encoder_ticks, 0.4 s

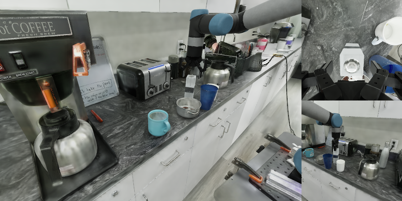R joints -187 -77 96 -109 -90 45, 575 67 155, 1 0 -100, -79 -62 0, 74. Camera 47 639 425, 75 -44 -49, -52 -85 -2
-75,1167,3142,809,1022,2564,74

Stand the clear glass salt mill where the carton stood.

-76,1171,3152,798,1024,2564,34
